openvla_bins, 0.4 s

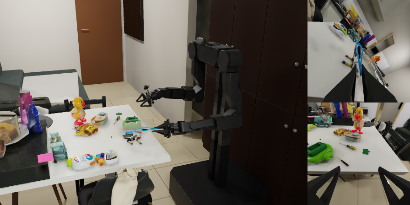R -101 4 2141, -87 46 -16, -34 -33 88, 99. L 2 158 1711, -99 6 -16, -10 -96 28, 12. Camera 820, 0 -94 -34

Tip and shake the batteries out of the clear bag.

128 128 128 128 128 128 252 136 137 89 70 129 114 0
